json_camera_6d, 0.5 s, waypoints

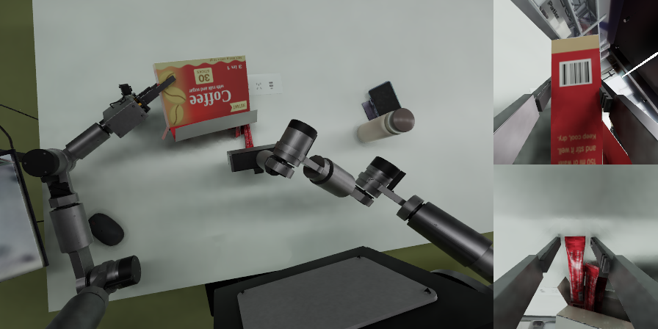R 12 -44 722, -16 -17 97, -98 17 -14, 42. L -200 -212 578, 71 -67 19, 52 33 -79, 45. Base. Camera 723, 13 -9 -99
{"right": {"position": [0.012, -0.044, 0.722], "rotation": [0.140, 0.972, 0.189, -0.976, 0.167, -0.137], "gripper": 0.042}, "left": {"position": [-0.200, -0.212, 0.578], "rotation": [-0.472, -0.664, -0.581, 0.517, 0.326, -0.792], "gripper": 0.045}, "base": [0.000, 0.000, 0.000]}

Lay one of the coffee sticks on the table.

{"right": {"position": [0.010, -0.056, 0.724], "rotation": [0.139, 0.972, 0.189, -0.977, 0.166, -0.136], "gripper": 0.000}, "left": {"position": [-0.200, -0.212, 0.578], "rotation": [-0.471, -0.663, -0.582, 0.518, 0.327, -0.790], "gripper": 0.039}, "base": [0.000, 0.000, 0.000]}
